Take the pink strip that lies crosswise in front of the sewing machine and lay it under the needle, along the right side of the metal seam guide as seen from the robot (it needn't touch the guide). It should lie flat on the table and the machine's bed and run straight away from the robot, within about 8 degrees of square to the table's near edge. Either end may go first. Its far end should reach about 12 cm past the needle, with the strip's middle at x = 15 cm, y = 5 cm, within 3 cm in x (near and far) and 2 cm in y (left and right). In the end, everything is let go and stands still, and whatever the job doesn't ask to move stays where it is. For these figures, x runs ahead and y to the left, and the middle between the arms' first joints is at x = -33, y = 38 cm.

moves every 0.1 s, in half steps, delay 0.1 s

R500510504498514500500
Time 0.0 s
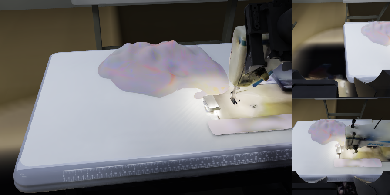C536 R557569367491567574599501511073 L419568349493565575600501508073

R497518510498528502500
R494532516496544502500
R496548520494554503500
R500566524492560503500
R503574526490564503500
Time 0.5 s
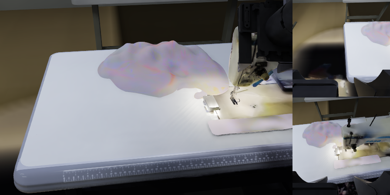C536 R555571369503566575600503494073 L419568349493565575600501508073

R503580526492566503500
R504582524492566503500
R501580526494566501500
R501576528496566502500
R497572530498566502500
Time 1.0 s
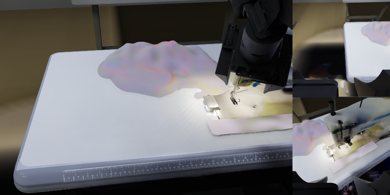C536 R553585374527571565591503459073 L419568349493565575600501508073

R497570526496566502500
R498572520496566502500
R498574516494564499500
R501576510492564499500
R501576508490564499500
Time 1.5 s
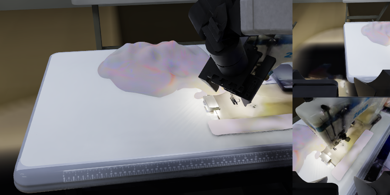C536 R550597383547573550569505428073 L419568349493565575600501508073

R502572502490562499500
R502564496490558497500
R505550486490546495500
R506542482488540495500
R506538480488536495500
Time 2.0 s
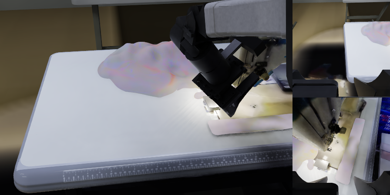C536 R548608388559575531541505409073 L419568349493565575600501508073

R506538484488532495500
R506538482488528495500
R508534477486520495500
R506532479486522497500
R504532480486524497500
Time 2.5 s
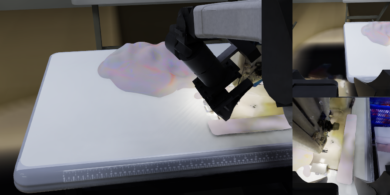C536 R548611389563575520525505403073 L419568349493565575600501508073

R501536486486528499500
R504538480486526499500
R507534475484518498500
R507526471484510498500
R505522474486506499500
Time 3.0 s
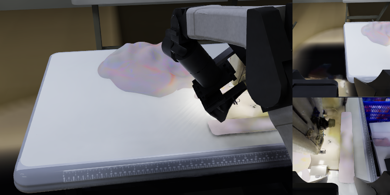C536 R547613390565575513514505401073 L419568349493565575600501508073

R504522478488504499500
R504522482490504499500
R504520484490502499500
R503516488492502499500
R503510492
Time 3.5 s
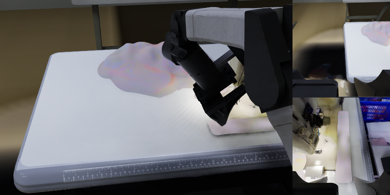C536 R547615388565576508512501401073 L419568349493565575600501508073

R502504496
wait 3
R502510498
R505518494
R505524492
R502514498
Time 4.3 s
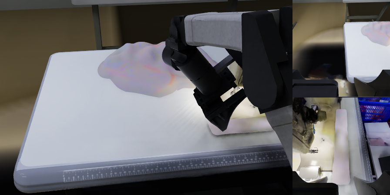C536 R547618386566575505511497401073 L419568349493565575600501508073

R499506508508500501500
R497504514510500503500
R497506510508500501500
R499506510506500501500
R499504510506500501500
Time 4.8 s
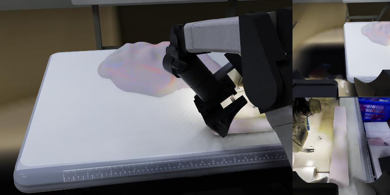C536 R548621385566575505511497401073 L419568349493565575600501508073

R499506508
R499508506
R500508504
R500506504
R500504504
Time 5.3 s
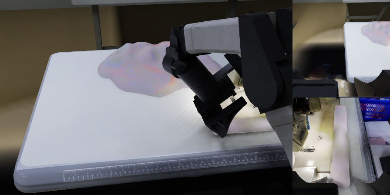C536 R548622386566575505511498401073 L419568349493565575600501508073

R500504504
R500504504
R500504504
R500504504
hold
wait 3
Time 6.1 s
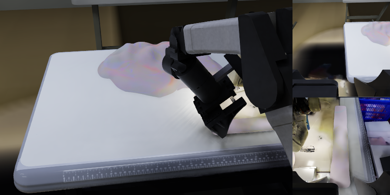C536 R548622386566575506511498401073 L419568349493565575600501508073

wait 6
R502504502
R500508502
R500508502
R500510502
R500510502
R500510502
R500510502
R500510502
R500510502
R500510502
R500510502
R500510502
R500510502
R500510502
R500510502
R500510502
R500510502
R500504502
R500500502
R500500502500500502474
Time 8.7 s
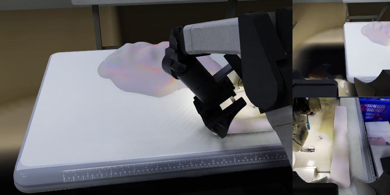C536 R548622386566575506511499401073 L419568349493565575600501508073

R500500502500500502474
R502500498498500502487
R502500496496500502495
R502500496496500502495
R502500496496500502495
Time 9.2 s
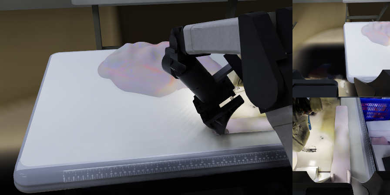C536 R547622387566575508511501401053 L419568349493565575600501508073

R500494496498500502505
R500488496
R500480496
R500474496
R500474496
R500474496
R500474498
R498474500
R498474500
R498474500
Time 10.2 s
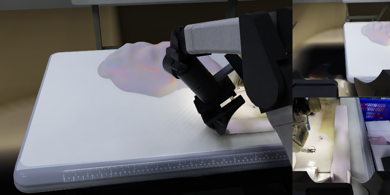C536 R548622386566575506511499401053 L419568349493565575600501508073

R498476502
R498480504
R498484504
R497488506
R497488506
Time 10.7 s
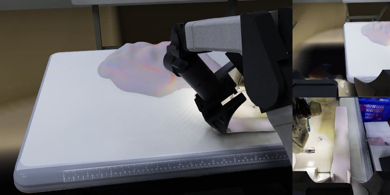C536 R548620385566575505511498401053 L419568349493565575600501508073

R497490506
R498492504
R498498502
hold
R498504502
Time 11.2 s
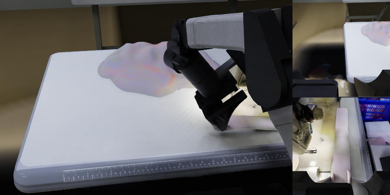C536 R548619386565576507511500401053 L419568349493565575600501508073

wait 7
R498494496500496500500
R497486490500492500500
R492484475498480498500
R490480459498468498500
R483486448498456498500
R477490449502448498500
R478496458504444498500
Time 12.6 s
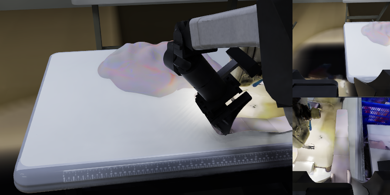C536 R547616378563576514525498403053 L419568349493565575600501508073

R481500466504442498500
R486504475504442498500
R490504477504440498500
R494508479504440498500
R496508480504440498500
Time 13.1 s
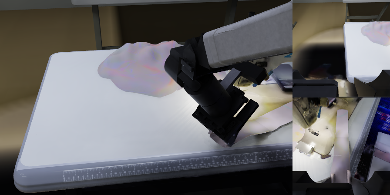C536 R546616369554577535556498417053 L419568349493565575600501508073

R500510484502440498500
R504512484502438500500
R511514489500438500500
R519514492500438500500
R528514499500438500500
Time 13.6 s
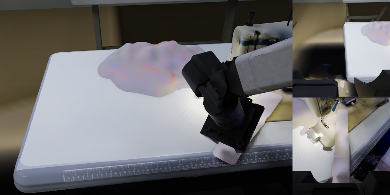C536 R548617363539576552581499441045 L419568349493565575600501508073

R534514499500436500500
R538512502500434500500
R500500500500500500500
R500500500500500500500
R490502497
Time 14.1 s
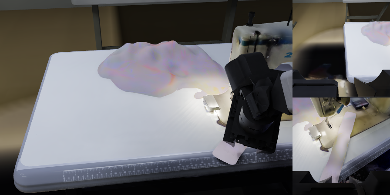C536 R556616363526576560592500461048 L419568349493565575600501508073

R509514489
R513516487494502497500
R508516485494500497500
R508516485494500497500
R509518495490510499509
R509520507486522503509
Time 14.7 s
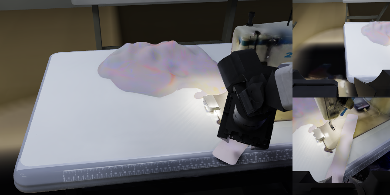C536 R554616364525575561592501460049 L419568349493565575600501508073

R512520517481532504515
R512516525481538504508
R512512525481540504515
R512516519480542504509
R512528503482532500506
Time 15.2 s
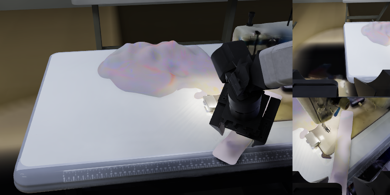C536 R555617371532581550584501445071 L419568349493565575600501508073

R513534489486520499500
R512536479488512497500
R510534483490508497500
R510538485490506495500
R510540485492504495500
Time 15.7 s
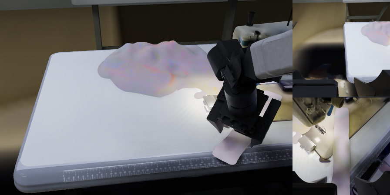C536 R555619372535583544578501438075 L419568349493565575600501508073

R509538487492504495500
R509534489494504497500
R507530495496504498500
R507528495
R507528495496504498500
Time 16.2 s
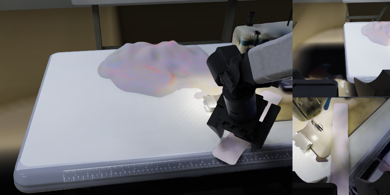C536 R555622371535583543578499437075 L419568349493565575600501508073

R507526493496504498500
R507524493496504498500
R507524491494504497500
R507524491494504495500
R507524491494504495500
R507524491494504497500
R507524491494502495500
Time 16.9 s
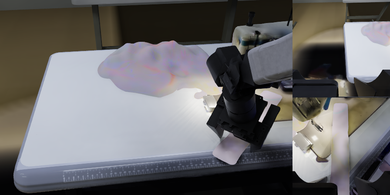C536 R555622371535583543578500437074 L419568349493565575600501508073

R507524491494502495500
R507524491494502495500
R507522491494502495500
R507522491494502495500
R507522491494502495500
R509524491494502495500
R509520493494502495473
R507518491494502495473
R507514487492502497485
R508512485492502497495
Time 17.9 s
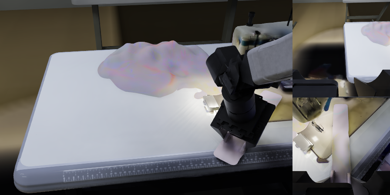C536 R555622372535583544577500437053 L419568349493565575600501508073

R508512485492502497495
R508512485492500497495
R508506485492500497505
R508498485492500497500
R508492485492500497500
R508486485492500497500
R508486485492500497500
R508486485492500497500
R507486487492500497500
R505486486492500497500
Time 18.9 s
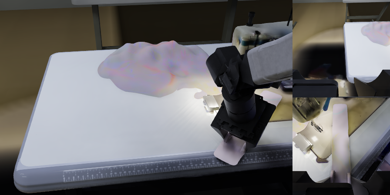C536 R555622371536583543577500436053 L419568349493565575600501508073

R505486490
R502486498
R500488504
R497488508
R497488512506498501500
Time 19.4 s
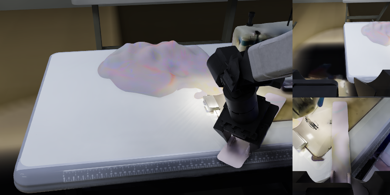C536 R556622369538585538576495436053 L419568349493565575600501508073

R495490512508498501500
R495490512508500501500
R495492512506500501500
R495496510
R497498508
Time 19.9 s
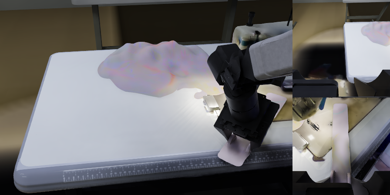C536 R557621369538584539577495436053 L419568349493565575600501508073

R497500506
R498500504
hold
hold
hold
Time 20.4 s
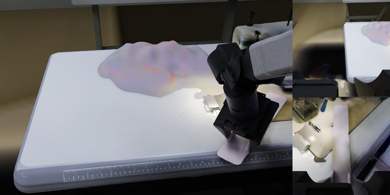C536 R556620370537584540577496436053 L419568349493565575600501508073

R500496500504496502500
R502490502506492503500
R502492500506480503500
R505500494502470502500
R509512489496460502500
R509520489492452499500
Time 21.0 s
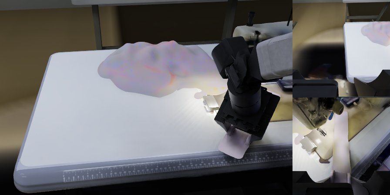C536 R557617372534581548581501442053 L419568349493565575600501508073

R509520493494446501500
R509516495494442501500
R512514497496440502500
R514512499496440502500
R516512500496438502500
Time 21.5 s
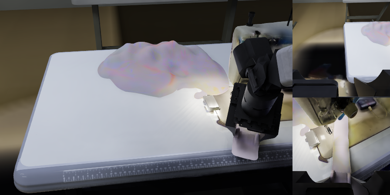C536 R561618373520582554594499466053 L419568349493565575600501508073

R516514498496442502500
R509514495496452502500
R505514490496458502500
R501516488496462504500
R503516488494466503500
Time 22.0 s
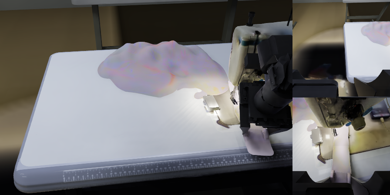C536 R566618376506582557600499491053 L419568349493565575600501508073

R507516489494470503500
R505520488494472503500
R503522490494472503500
R497522490494478503500
R493522489494484503500
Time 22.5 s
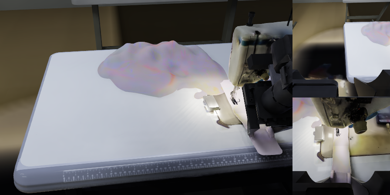C536 R570618376498582558600499505053 L419568349493565575600501508073

R491522489494488503500
R491522489494492503500
R493522489494494503500
R493522489494494503500
R493522489494496503500
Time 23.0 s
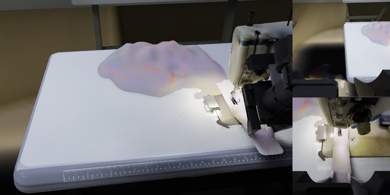C536 R569618376495582558600499510053 L419568349493565575600501508073

R495520487494498503500
R499514490
R501510490
R501506494
R500504496
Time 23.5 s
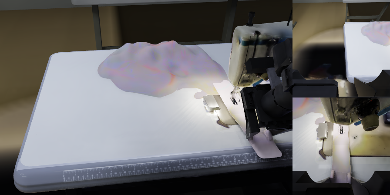C536 R569620375493583556599501511053 L419568349493565575600501508073

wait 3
R500504498
R500508498
R500508498500500500514
R500508500500500500506
R500502502500500498518
